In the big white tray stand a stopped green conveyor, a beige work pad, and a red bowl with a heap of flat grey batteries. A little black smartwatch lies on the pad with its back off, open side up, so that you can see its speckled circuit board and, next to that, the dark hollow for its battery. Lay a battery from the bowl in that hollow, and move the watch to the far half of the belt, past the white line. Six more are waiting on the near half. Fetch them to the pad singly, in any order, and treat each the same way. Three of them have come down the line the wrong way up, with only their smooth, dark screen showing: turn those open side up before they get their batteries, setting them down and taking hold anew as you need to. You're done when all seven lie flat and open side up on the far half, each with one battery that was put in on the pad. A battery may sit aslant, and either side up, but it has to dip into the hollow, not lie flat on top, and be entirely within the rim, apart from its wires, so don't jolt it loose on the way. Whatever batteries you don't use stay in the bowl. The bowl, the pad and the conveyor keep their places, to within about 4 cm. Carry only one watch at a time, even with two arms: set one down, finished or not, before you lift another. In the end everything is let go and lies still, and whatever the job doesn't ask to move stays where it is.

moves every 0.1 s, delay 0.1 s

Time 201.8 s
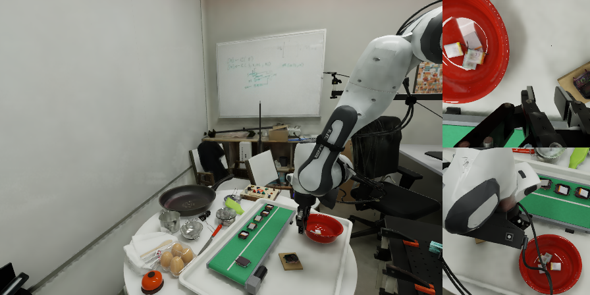C514 R572629431501600506438505422030e616476372

R545501541504570502500
R542504542505568503500
R541507542505566502500
R535514537505557502500
R529520533505549501500
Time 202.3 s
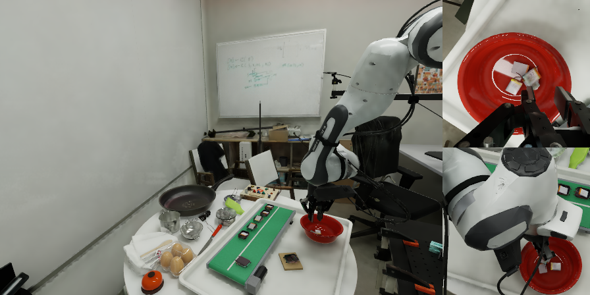C514 R590628445502600509400502496030e615476374

R519530525504536501500
R511537523503526500500
R503539518502516500500
R498539515502510499500
R495531512501506499500
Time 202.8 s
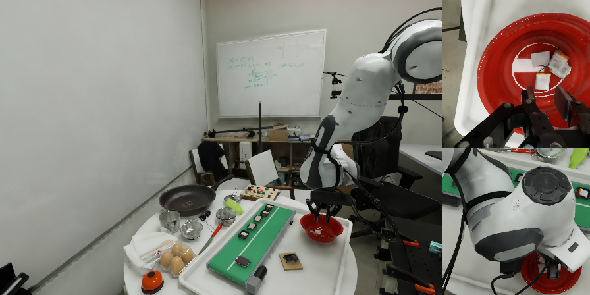C514 R599636450504599511406500533030e610482377

R493523510501504499500
R493516510
R493511509
R493509508
R494508508
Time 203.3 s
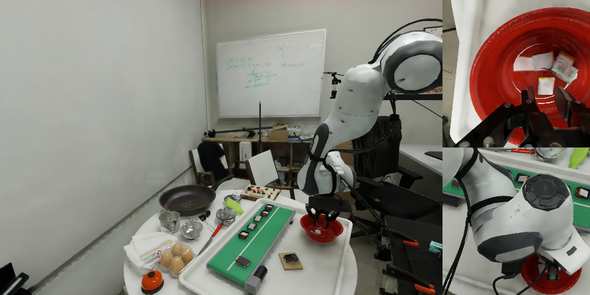C514 R599641451505599511407501536030e606487379

R494508508
R496508507
R498506505
R499504503
hold
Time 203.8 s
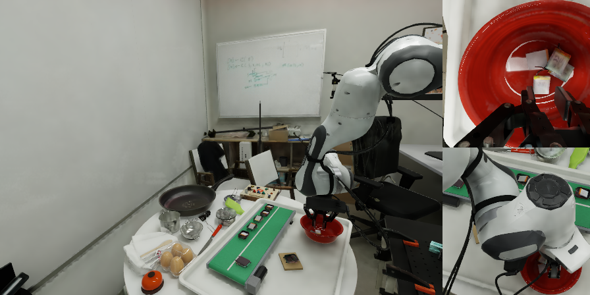C514 R598643453505599511407500538030e606489381

hold
R500498499
R500498498
R500498498
R501498498
R501498498
R501498498
R501498498
R501498498
R501501499
R501503500499499499500
R501507501
R502512502499499497500
